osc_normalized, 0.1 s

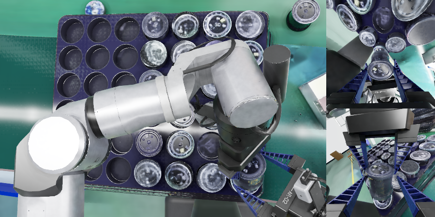R 208 -84 212, 46 83 -32, 73 -56 -39, 96. L 224 -78 233, -49 -10 -86, 68 -66 -31, 71. Camera 299 -1 901, 7 16 -98, 0 -99 -16

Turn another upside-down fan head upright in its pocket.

[0.000, 0.000, 0.000, 0.000, 0.000, 0.000, -0.85, 0.041, 0.077, 0.000, -0.010, -0.077, -0.019, -0.07]
